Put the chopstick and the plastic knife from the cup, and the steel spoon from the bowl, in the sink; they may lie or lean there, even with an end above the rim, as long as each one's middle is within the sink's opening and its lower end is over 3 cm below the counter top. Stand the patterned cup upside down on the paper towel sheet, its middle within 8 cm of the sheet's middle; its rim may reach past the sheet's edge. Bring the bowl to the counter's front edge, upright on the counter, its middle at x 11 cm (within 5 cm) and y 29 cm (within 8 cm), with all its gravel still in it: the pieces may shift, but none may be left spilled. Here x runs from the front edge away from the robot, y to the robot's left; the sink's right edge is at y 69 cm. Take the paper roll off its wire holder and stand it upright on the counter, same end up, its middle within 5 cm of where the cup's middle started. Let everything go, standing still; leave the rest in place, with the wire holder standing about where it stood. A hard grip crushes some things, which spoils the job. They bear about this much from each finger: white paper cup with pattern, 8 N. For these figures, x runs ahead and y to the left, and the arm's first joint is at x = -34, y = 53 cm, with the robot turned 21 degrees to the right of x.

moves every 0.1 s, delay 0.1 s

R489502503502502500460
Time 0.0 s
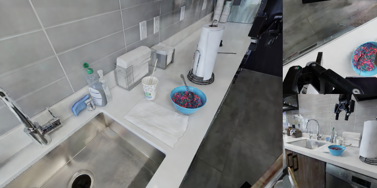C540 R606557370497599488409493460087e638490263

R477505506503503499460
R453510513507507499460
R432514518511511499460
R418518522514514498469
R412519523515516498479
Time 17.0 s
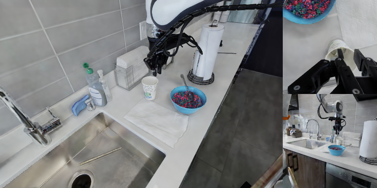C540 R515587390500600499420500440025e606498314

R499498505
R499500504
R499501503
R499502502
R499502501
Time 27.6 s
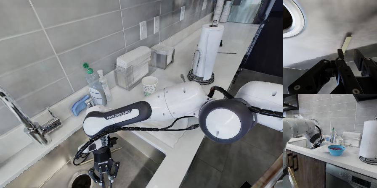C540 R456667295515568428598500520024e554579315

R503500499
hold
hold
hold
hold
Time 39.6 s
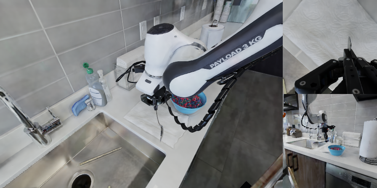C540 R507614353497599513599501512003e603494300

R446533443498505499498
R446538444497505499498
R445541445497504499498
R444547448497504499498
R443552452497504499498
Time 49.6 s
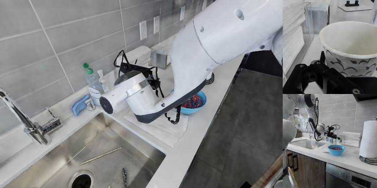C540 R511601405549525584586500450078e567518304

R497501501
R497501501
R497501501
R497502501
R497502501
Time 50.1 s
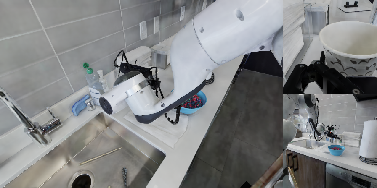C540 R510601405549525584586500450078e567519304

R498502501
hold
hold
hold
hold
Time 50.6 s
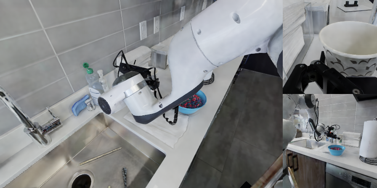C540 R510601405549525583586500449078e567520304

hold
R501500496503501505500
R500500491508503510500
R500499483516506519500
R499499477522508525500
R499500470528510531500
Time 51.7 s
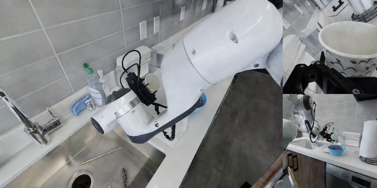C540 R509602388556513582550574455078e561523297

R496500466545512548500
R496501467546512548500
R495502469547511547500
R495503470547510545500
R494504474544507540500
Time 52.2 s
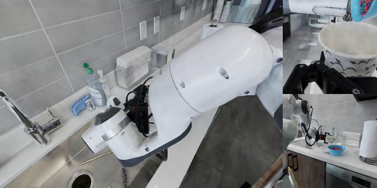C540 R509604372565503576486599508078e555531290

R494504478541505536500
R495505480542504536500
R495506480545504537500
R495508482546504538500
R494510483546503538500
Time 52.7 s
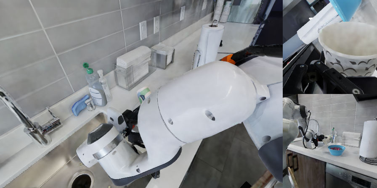C540 R508607364570497571451571551078e551540285

R494513489545501538500
R494514494544499538500
R495512498538498532500
R496510500532498527500
R496507501522498518500
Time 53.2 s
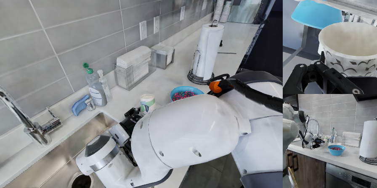C540 R508615361573494568433512573078e547550282

R496506502515498512500
R496501502509498507500
R496498502507498504500
R496496502505499503500
R496495502504499502500
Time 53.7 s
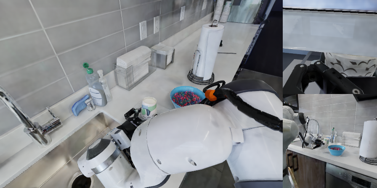C540 R508617361573494568432502573078e547553282

R497494502504499502500
R497494502504499501500
R498496501503499501510
R498498500502499501510
R499500500501499501508
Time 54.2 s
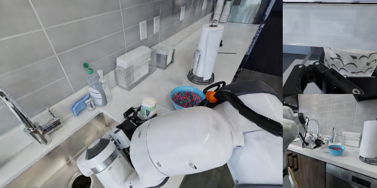C540 R507616361573493568432499573088e547553281

hold
hold
R500501502
R500501502
R500501502
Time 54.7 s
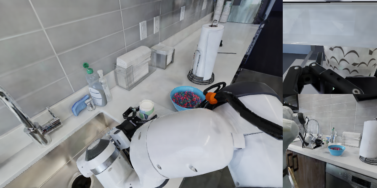C540 R507616361573493568431498573088e547553280

R500501501
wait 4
R500489499
R498478498
R496458495
R494440492
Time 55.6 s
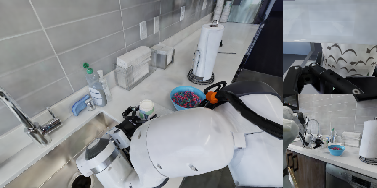C540 R505612361573494568431497573088e548549280

R499435496489499501500
R505436500479498502500
R516448511466496506500
R525462519456494509500
R537482526449494512500
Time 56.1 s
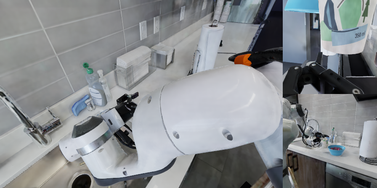C540 R504595364571515569430511570088e555532283

R545496530447494513500
R548508531446493513500
R548515530447492513500
R541516525448492513460
R534515520448491513460
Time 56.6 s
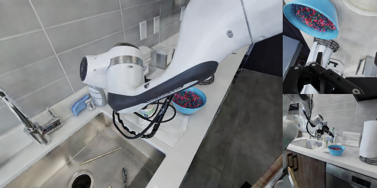C540 R520598381559572537421540547080e576508298

R526515512450491513460
R519517506452491513460
R511515500462492510470
R504513498470493508479
R498509495482494504488
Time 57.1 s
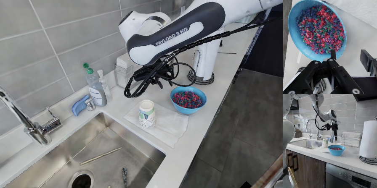C540 R528603385544590500412543521038e584505307

R496506494489495500500
R496502493494496498500
R497500494496497497500
R498498495497498497500
R500498497497498497500
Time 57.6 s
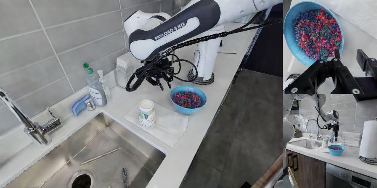C540 R527605383542590495411543515035e584507310

R500498499497499498500
hold
hold
hold
hold
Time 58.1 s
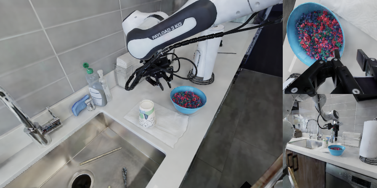C540 R528604384544590493411544513035e583508311

hold
hold
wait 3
R505508498
R510516498
R517528497
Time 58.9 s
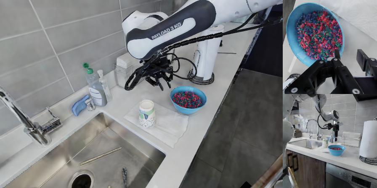C540 R528606383544589492412545513035e583508311

R521538498
R519537499
R517531499
R512523499503499501500
R509517500503499502500
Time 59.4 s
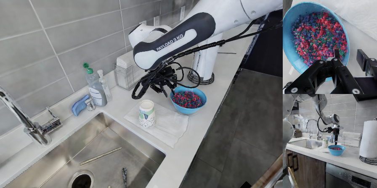C540 R533616382545589491412546513035e583508312

R507511500503499502500
R506506501503499501500
R505503502503500501500
R504502502503500501500
R504502502503500501465
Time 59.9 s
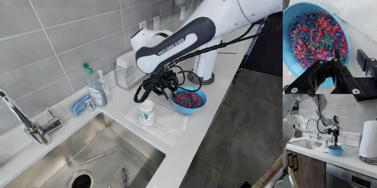C540 R534619382544589491412545512034e583508312

R504502502503499501465
R504501502503500501469
R505499501503500500478
R504497500502500500488
R502497500
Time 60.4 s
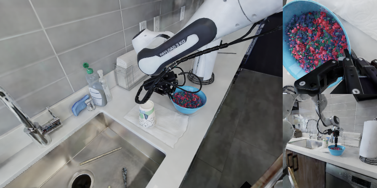C540 R535620382543590492411543513004e584507312

R502491500
R502485500
R502480500
R502475501
R503477501
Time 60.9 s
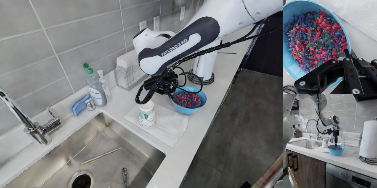C540 R534618382542591493410542514004e585506311

R504480500
R505484499
R505487498499499497497
R503489499
R501492500
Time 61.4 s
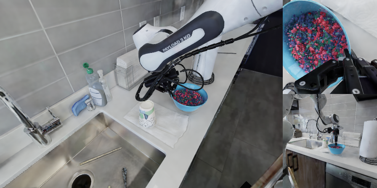C540 R535615382543590494411543514004e586505310

R499495501
R498498502
R498500503
R498501503
R499502502
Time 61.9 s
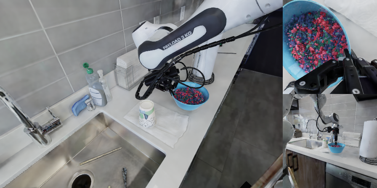C540 R535613382543590494411544513004e587504310

R499502502
R499503502
R499503502
R499503502
R499502501
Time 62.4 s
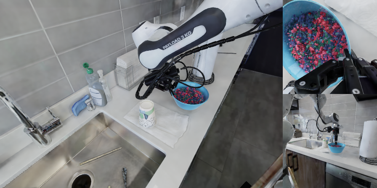C540 R535613382543590494411544513004e586505310

hold
hold
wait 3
R506500503
R512500507
R524500514
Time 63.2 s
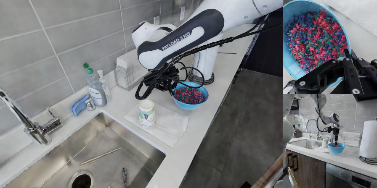C540 R536613383544590493411544513004e586505311

R534501519
R542503521
R545504521
R537508516
R529511511501499503497
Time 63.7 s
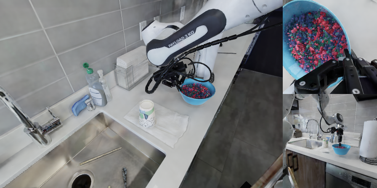C540 R551615393546588492413547513004e588505313

R518514504502499503497
R511516499502499503497
R505512496502499503497
R503508496502499503497
R501504497502499503497
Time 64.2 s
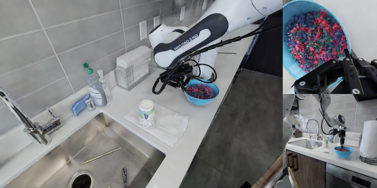C540 R554619394546589492412546513004e589505314

R501502498502499503497
R501502498502499503532
R501501498502499503532
R501501497501500502529
R501504495501500502520
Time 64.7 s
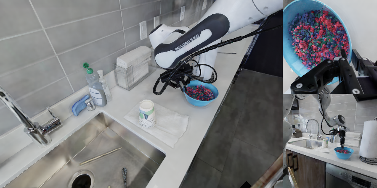C540 R554618394545589493412546513025e590504313

R500507496500500502511
R500508497
R499506498
R498503500
R497501501
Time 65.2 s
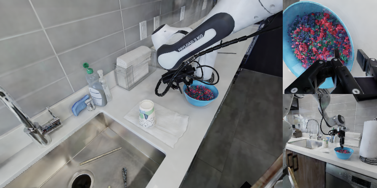C540 R555619393544590494411544512036e591503312

R498500501
R498500502
R498500502
R498500501
R498500501
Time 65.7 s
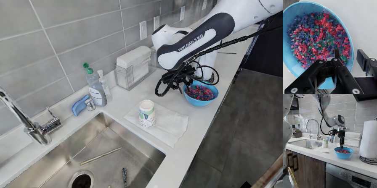C540 R555619393543590494411544513036e591503313

R498500501
R498500501
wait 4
R495491500
R490481501
R489463505502499501513
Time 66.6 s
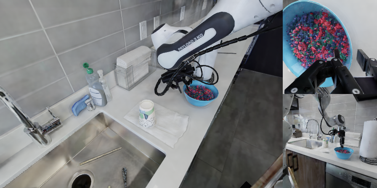C540 R553618394543590494411543513036e592502312

R490448508504496503513
R503433515510491506510
R517422520514486509500
R528416523518482511500
R535418523519480512500
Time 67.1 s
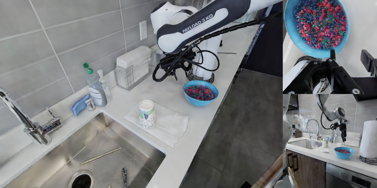C540 R552592405533593513406532510049e602496305

R539422521520479513500
R539426520520478513500
R539430521520478513500
R538433522521478513500
R539436524521478512500
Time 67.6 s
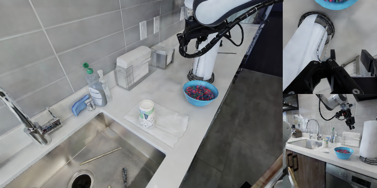C540 R563561419510589544401514494049e622489292

R539439526521478512500
R541443530521477511500
R541446533521478511500
R537457532520478512500
R533465531519479512500
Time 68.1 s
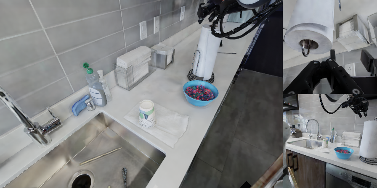C540 R578538433486574565403504475049e635488285

R520486520515482510500
R509502511512485507500
R498510501507489504500
R493510495504492502500
R493507493502494501500
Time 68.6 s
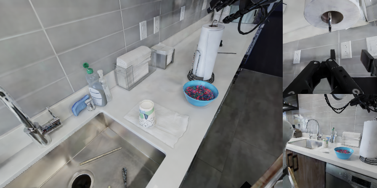C540 R585535441471563572407500462049e642489286

R495504493501495501500
R497504493501496501500
R497504493501496501500
R498504494501497501500
R498503495
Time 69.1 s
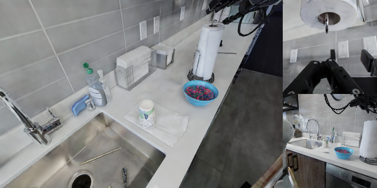C540 R584535440468562572409500460049e643489286

R499502497
hold
hold
hold
R500499502
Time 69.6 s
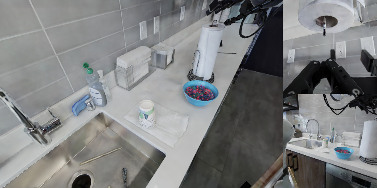C540 R584536439467561572409500459049e644489286

R500499502
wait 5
R499509505
R497519508500503500500
R498529508
R498537506
R499539504
R500537502
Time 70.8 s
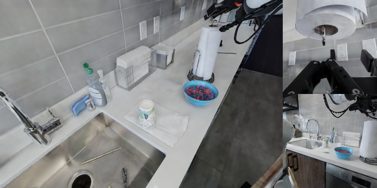C540 R583545440469561573408499461049e641489288

R500531501
R501525501
R501516500
R501510500
R500505500
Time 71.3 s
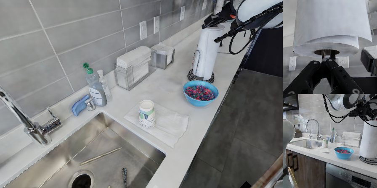C540 R583552441469561573408499461049e639489291

R500504500
R500504500
R500504500
R500504500
R500503500
hold
